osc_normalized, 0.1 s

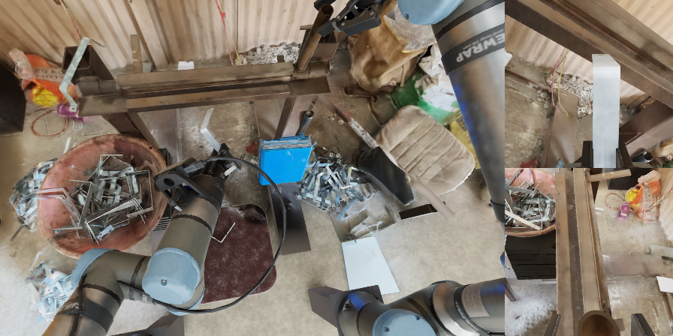R 629 -195 945, 17 64 -75, 99 -9 15, 52. L 468 27 748, 84 -31 -44, 1 -82 58, 18. Camera 228 23 1286, 33 -11 -94, -16 -99 6

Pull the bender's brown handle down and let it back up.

[0.000, 0.000, 0.000, 0.000, 0.000, 0.000, -0.20, 0.089, -0.024, -0.015, 0.126, -0.107, 0.011, 1.00]
